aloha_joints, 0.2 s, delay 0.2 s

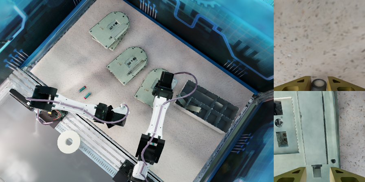R joints 22 118 98 -57 3 19, 420 -145 90, 23 4 -97, 6 -100 -3, 19. L joints -65 106 69 -45 -6 -39, 166 -16 38, 17 -9 -98, -43 -90 0, 13. Camera 138 -195 1281, 17 13 -98, 62 -79 0
[-1.141, 1.843, 1.210, -0.782, -0.106, -0.688, 0.14, 0.383, 2.057, 1.712, -1.000, 0.054, 0.329, 0.20]

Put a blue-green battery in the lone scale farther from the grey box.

[-1.019, 1.777, 1.298, -0.884, -0.107, -0.599, 0.00, 0.399, 1.999, 1.671, -0.938, 0.061, 0.802, 0.21]
